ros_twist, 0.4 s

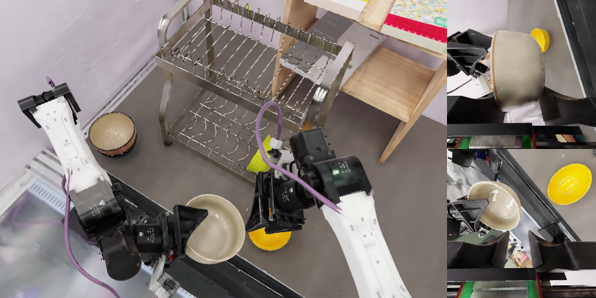R 85 -87 257, -21 52 -83, 50 -67 -55, 45. L 36 32 219, 59 -68 -44, -27 35 -90, 59. Camera -165 -161 984, 43 27 -86, 53 -85 0

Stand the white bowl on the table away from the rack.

right_twist: {linear: {x: -0.020, y: 0.047, z: -0.074}, angular: {x: 0.02, y: 0.01, z: 0.01}}
right_gripper: {position: 0.045}
left_twist: {linear: {x: 0.000, y: 0.000, z: 0.000}, angular: {x: 0.00, y: 0.00, z: 0.00}}
left_gripper: {position: 0.019}
